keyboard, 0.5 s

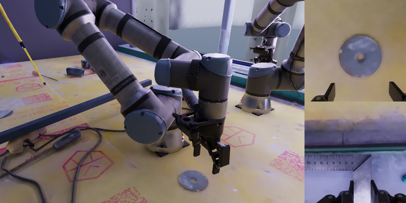R 688 369 1336, 0 100 1, -60 -1 80, 29. L 159 429 536, 0 100 0, -43 0 90, 87. Camera 477, 0 39 92, 100 0 0

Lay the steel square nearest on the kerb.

R> f4 z18
